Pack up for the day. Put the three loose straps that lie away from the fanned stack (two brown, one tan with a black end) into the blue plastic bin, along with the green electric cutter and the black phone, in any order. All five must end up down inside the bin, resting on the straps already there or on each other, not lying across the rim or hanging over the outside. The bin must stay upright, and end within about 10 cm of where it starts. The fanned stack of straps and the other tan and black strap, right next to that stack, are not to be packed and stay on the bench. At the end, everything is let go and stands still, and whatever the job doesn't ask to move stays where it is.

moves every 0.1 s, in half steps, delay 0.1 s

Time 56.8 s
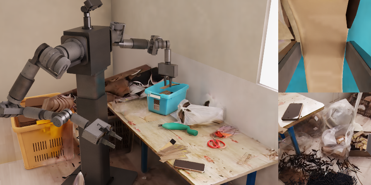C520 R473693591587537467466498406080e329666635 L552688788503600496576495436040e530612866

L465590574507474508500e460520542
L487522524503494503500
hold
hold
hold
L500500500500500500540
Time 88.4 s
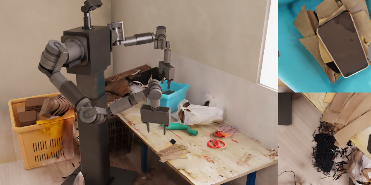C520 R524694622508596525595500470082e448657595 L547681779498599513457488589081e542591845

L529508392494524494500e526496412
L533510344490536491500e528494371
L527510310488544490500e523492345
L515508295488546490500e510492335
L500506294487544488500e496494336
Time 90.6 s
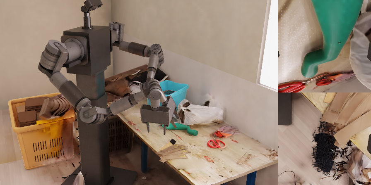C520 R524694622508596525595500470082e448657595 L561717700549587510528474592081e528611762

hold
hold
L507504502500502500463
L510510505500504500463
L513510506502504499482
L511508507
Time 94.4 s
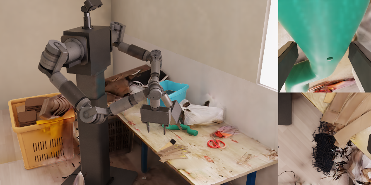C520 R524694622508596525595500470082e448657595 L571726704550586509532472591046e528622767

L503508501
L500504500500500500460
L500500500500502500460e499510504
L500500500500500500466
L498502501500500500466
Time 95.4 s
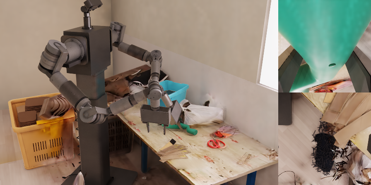C520 R524694622508596525595500470082e448657595 L571725704550586509533472590035e529622768

L502494499
hold
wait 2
L498484501e507494508
L485442501496498506490e525474529
L475384501490496512490e546452556
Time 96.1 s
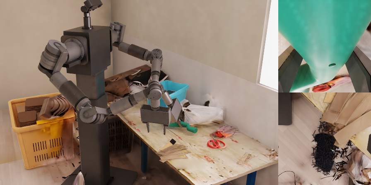C520 R524694622508596525595500470082e448657595 L570721704549587509533472590035e531619770

L477332500483498512490e554436574
L482308502479502507490e551432582
L488320509480504503490e539440573
L495376510487502500490e524462549
L501446504493500498490e509484520
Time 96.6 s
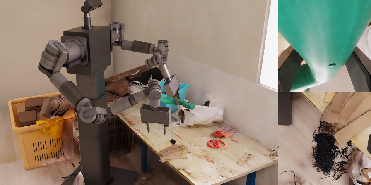C520 R524694622508596525595500470082e448657595 L564681705542591496535488593035e541606786

L502488499
hold
hold
hold
hold
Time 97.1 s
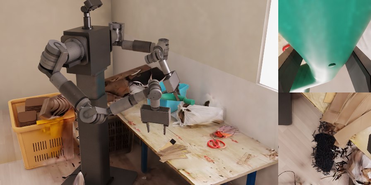C520 R524694622508596525595500470082e448657595 L564677706543590495535488593035e543605790

hold
L503504525503494501490e504502511
L509510588506478506490e512508551
L512518668510460511490e522518601
L509520735515444512490e521524646
L497512780519434510490e509526673
L477500795521432505490e493524687
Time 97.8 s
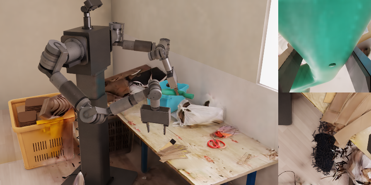C520 R524694622508596525595500470082e448657595 L565679744535592517504481598035e545608810

L462488788523436500490e475518683
L451480754523446498490e463512662
L453476698518458498490e462506629
L468482622512476498490e472502580
L487494547504490499490e486500533
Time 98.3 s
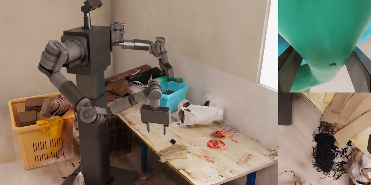C520 R524694622508596525595500470082e448657595 L554676806519586547459464583035e540612847

L497500510
hold
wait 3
L502526499499498496490e497506503
L508584497494496489490e492522507
L504626501493496488490e486534514
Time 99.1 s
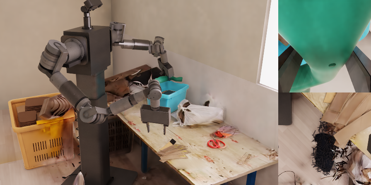C520 R524694622508596525595500470082e448657595 L555679808521586546454467583035e538612851

L496608508495498491490e487530511
L493552509e494514506
L496510508
hold
hold
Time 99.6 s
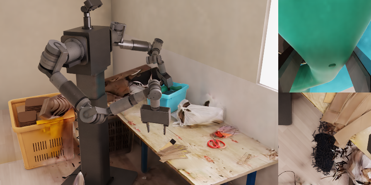C520 R524694622508596525595500470082e448657595 L554696809525586544452472583035e536617853

hold
L500502500
L500504500
L500506500
L500506500
L500506500e494520500
L500506500e494522500
L497508499
L498506501
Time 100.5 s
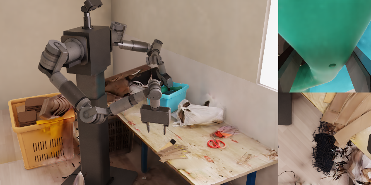C520 R524694622508596525595500470082e448657595 L554698809525586544451472583035e535620854

L500504500
L500506500
L500506500e493520498
L500504500501500502522e493520498
L497504499501500502522
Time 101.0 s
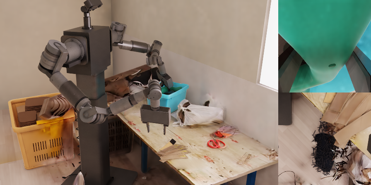C520 R524694622508596525595500470082e448657595 L555698809525586544451472583038e534621854

L499500498500500500515
hold
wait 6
L503470490e507492491
L504404471500498500500e522470473
L505352454e533452456
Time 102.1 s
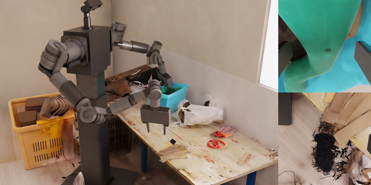C520 R524694622508596525595500470082e448657595 L554694808523586545451470582057e535621853

L504372458e529456462
L504440477e513478483
L502486493
hold
hold
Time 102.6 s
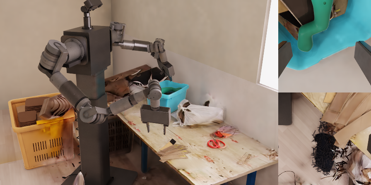C520 R524694622508596525595500470082e448657595 L555674802524586544450472582057e539615847

hold
hold
hold
hold
hold
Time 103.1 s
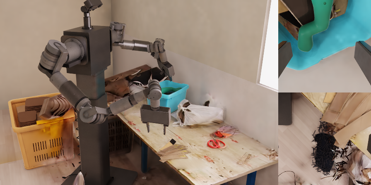C520 R524694622508596525595500470082e448657595 L555674802524586544450472582057e539615847

hold
hold
hold
hold
hold
